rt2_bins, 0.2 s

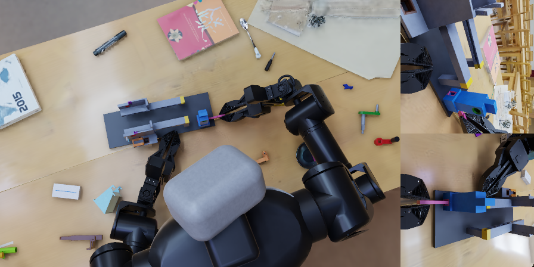R 335 -144 29, 11 74 -66, 99 -14 0, 6. L 335 23 19, 70 -59 -41, -64 -77 0, 2. Camera 96 24 1403, 15 -6 -99, -35 -94 0

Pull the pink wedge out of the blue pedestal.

0 127 123 128 128 128 128 255 128 128 128 128 128 128 251
